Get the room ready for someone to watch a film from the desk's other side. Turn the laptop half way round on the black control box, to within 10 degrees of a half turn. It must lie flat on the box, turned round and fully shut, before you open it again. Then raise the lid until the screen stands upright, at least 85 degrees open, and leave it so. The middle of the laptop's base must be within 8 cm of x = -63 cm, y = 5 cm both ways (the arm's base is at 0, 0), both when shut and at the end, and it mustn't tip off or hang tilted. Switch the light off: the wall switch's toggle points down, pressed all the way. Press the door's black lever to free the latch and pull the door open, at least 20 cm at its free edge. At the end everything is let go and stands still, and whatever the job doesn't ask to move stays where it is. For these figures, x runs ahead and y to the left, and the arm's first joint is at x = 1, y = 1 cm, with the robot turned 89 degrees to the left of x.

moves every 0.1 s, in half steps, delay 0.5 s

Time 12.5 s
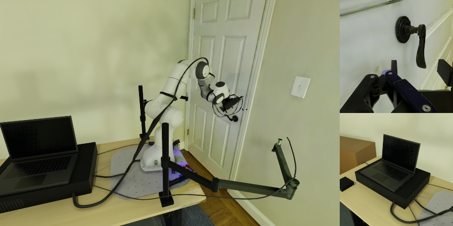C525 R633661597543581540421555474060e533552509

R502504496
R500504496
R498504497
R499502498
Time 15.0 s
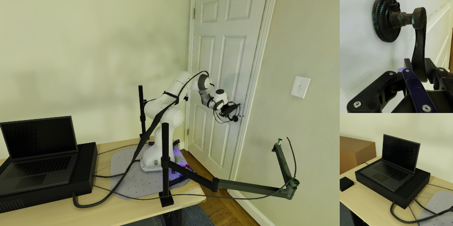C525 R638682609540583538419552472022e539573520

R502498503
R502498503
R502498503
R502498503
R502498503
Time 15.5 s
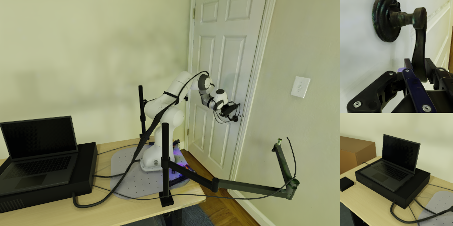C525 R638682609540583539419552472022e540573520

R502498503
R502498503
R502498503
R502498503
R501508506502498499490
R501518506499496498490
R500532507498492497490
R499546510497490495490
R500556507496486493490
R501566506496484493490
R502570503495484492490
R504572500493482493490
R506572494493482493490
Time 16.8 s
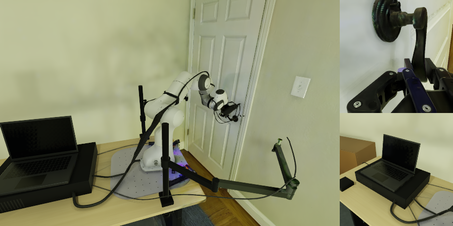C525 R638683609540583538420552469022e540574520

R506574491493482493490
R509576485493482493490
R511580479493482493490
R512580474493482493490
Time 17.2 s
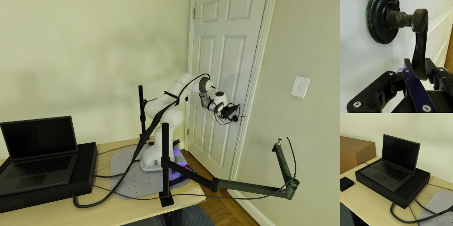C525 R638688609540583538425554462022e542577520

R515582467493482493490
R514580465493486493490
R514578463492488495490
R512572467493494497490
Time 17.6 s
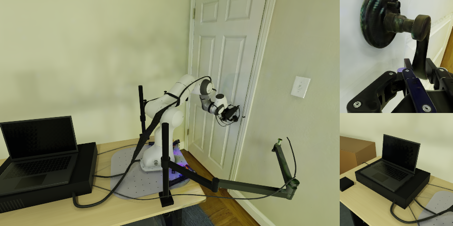C525 R639693608540583539432555452022e544581519

R509566469
R499562468
R492562465498504501490
R480562461499506503490
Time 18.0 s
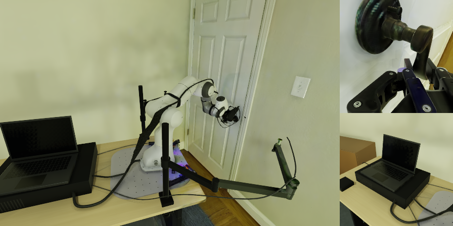C525 R640696607540582540439557445021e547583517

R467560455500506504490
R449560449500510507490
R431558442500514512490
R407544445502520518490
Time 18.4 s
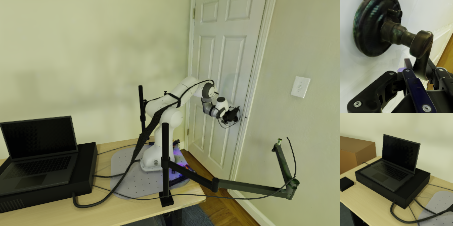C525 R641697606540582540441557443021e548584517

R387530448503528524490
R367508453506536529490
R354488459507540531490
R343474459510542531490
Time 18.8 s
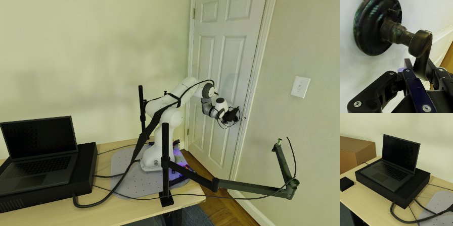C525 R640696606542580542442560445021e547583517

R336462461510542531490
R334460460511540529490
R335460462511536526490
R341466467511532521490
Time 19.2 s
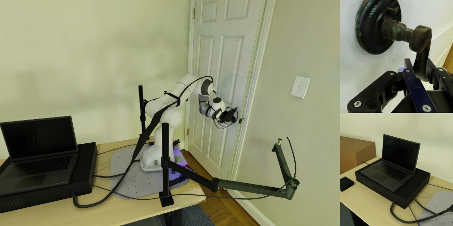C525 R632693604543580542431559458020e543576518

R351470473512528519490
R367474479511522514490
R382478484509520511490
R399480490508516509490
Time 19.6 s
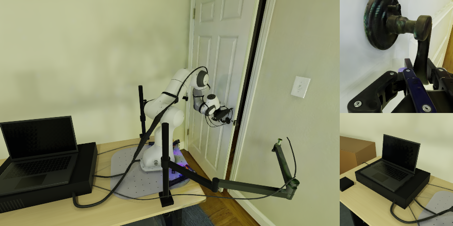C525 R616688600541583539418552476020e534564518

R413482493507512507490
R430482497506510506490
R443484500505508504490
R456484501505506504490
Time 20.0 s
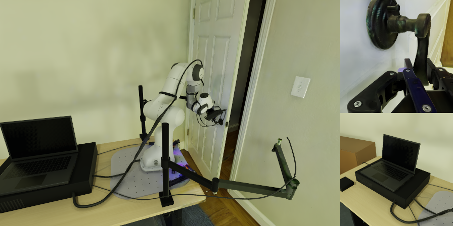C525 R602686596540584538413547487021e526557518

R464484503504504502490
R470484505
R472486504
R472486504
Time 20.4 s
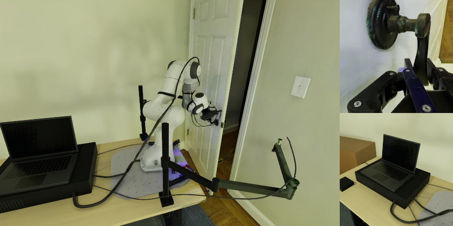C525 R593686594539584537411545492021e522554518

R473486505
R473486505
R473486505
R473486505504502502525
R473486505504502502525
R473486505504502502525
R478486499503502501518
R488486491502502499509
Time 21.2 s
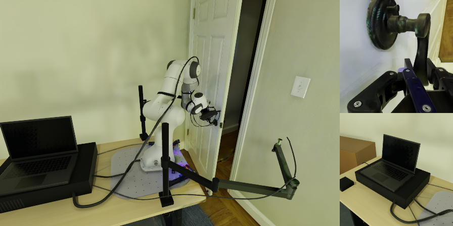C525 R591686594539584537411545493021e521553518

R497488483
R500492481
R501496483
R503500489
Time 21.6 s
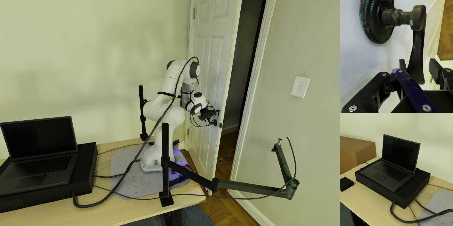C525 R588685597538584539410543494045e521553518

R503500493
R503502498
R504500500
R504500502
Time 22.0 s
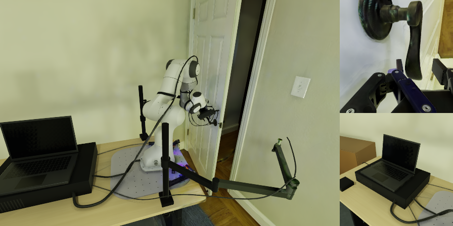C525 R588684595539584539410544495045e520552518

R504500502
R504500502
R504500502
R504500502
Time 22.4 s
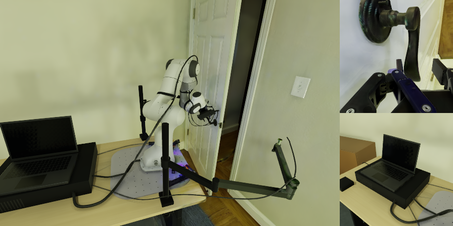C525 R587684594539584539410544495045e520551517

R504500502
hold
hold
R502500503
R502500503
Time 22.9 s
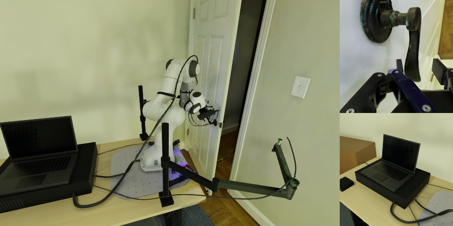C525 R588683595539584539410544495045e520551517

hold
hold
hold
hold
R498504501
R498504501
R498504501
R498504501
R498504501
R498504501
R498504501
R498504501
R498504501
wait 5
R492484495
R485470488
R475438464498500504500
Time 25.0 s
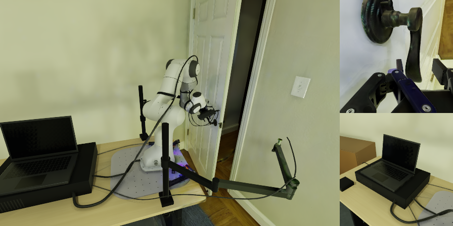C525 R588684595539584539410544495045e519550516

R462408439497498507500
R453378398492496514500
R448358363489494521500
R444346339488494526500
R436342330489492528500
R429338337486488527500
R423338346485488528500
R423330369482486528507
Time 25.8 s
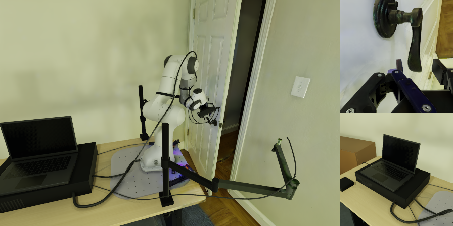C525 R586674590536585538409541493045e515543509

R427322390482484523507
R439314420477480517514
R451312444474478511509
R460312470471476506516
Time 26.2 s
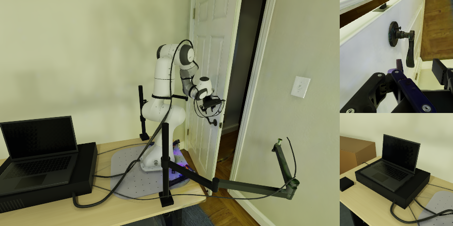C525 R583652571524592532406529485045e505527484

R469316489469474503509
R464324506469466500517
R456332520470458497509
R436350540474448495510
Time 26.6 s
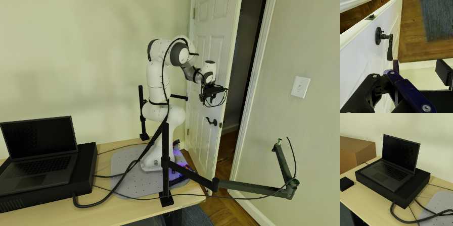C525 R572622556506597524405513470062e495522457

R422366556475440494500
R405396574479434492500
R395416584483430492500
R385436591489428493500
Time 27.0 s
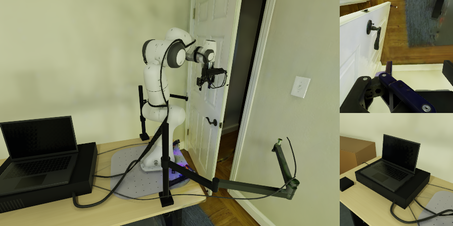C525 R563593556499599512412505453081e492523452

R377448593493426493500
R367456585494424494500
R358460579497422495500
R348466566498422497500
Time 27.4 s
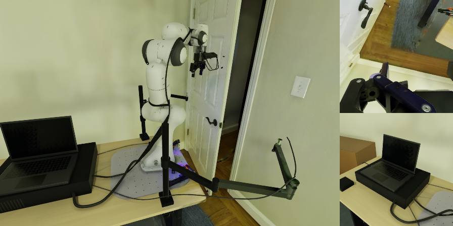C525 R546574566497600504434501425083e493522458

R342470553499422498500
R337476538497424499500
R334482525499424498500
R331488513499426498500
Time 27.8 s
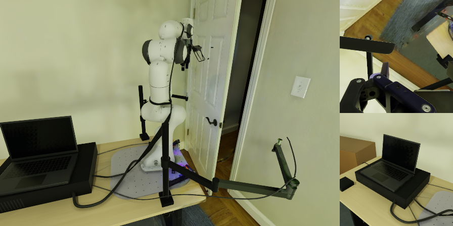C525 R526567577499600501465501406083e493522464

R330494503499426498500
R329496491499426498500
R332498484499428498500
R334500472499428498500
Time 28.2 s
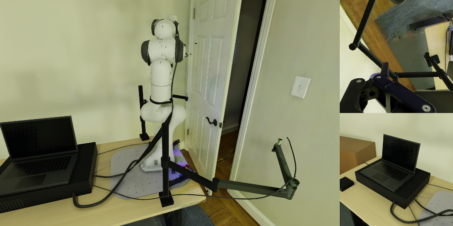C525 R496562585499600501513501401083e490522468

R336502463499428498500
R338504452499430498500
R341504441499430498500
R346506431500432500500
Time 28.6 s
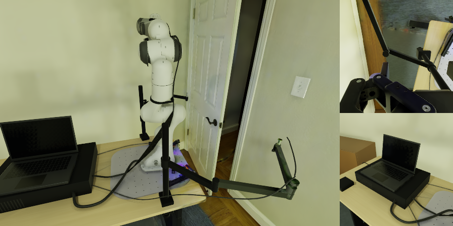C525 R467561583500600501552501414083e487522469

R348506423500432500500
R354508417500434500500
R356510413502434499500
R359514406502434499500
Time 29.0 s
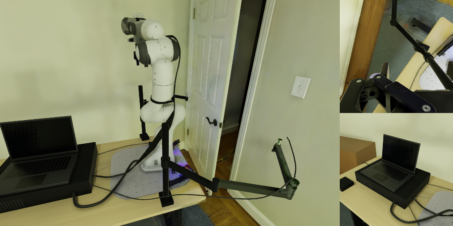C525 R443562576500600500578500437083e485523468

R360518404502434499500
R362520400501434502500
R364522399501434502500
R366524395501434502500
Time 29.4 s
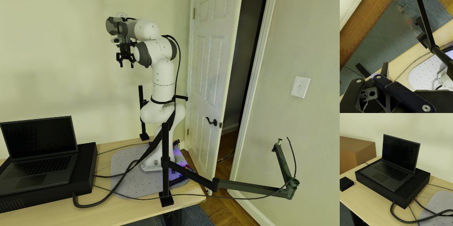C525 R415562561500600500597500476083e482523467

R368526391502436503500
R369528388502438503500
R373530386500438504500
R374534385500442504500
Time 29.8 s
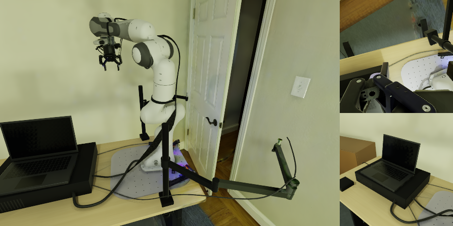C525 R394565542501600499599499513083e479523465

R377538386499446506500
R380544386497452507500
R380548386495456508500
R381552385494462509500
